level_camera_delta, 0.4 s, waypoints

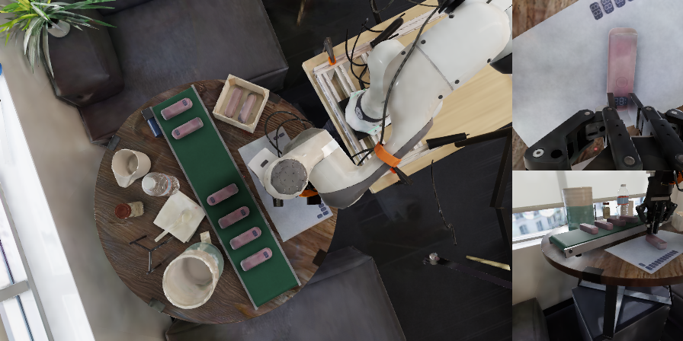R 59 919 31, 0 100 0, 2 0 -100, 16. Camera 963, 0 100 8, 100 0 0

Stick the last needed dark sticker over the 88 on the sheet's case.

R498493499500500500484
